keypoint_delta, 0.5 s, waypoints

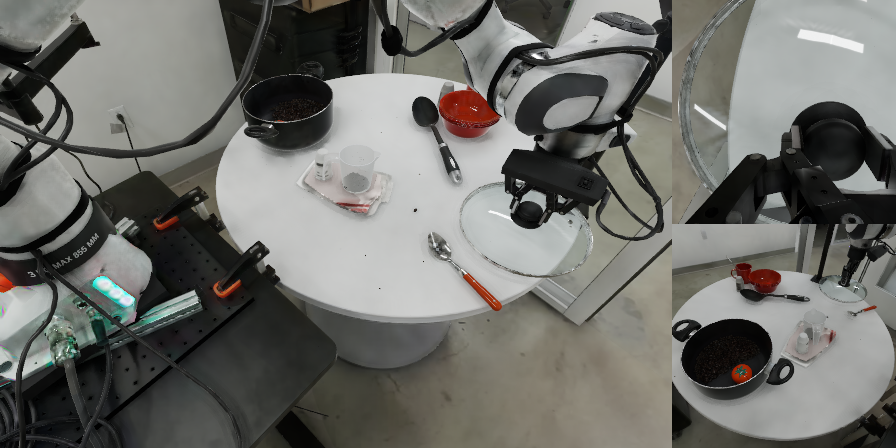R 349 519 466, 3 100 1, -79 2 62, 46. Camera 604, -3 76 65, 100 4 0

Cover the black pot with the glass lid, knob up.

R488440500460502523524500473
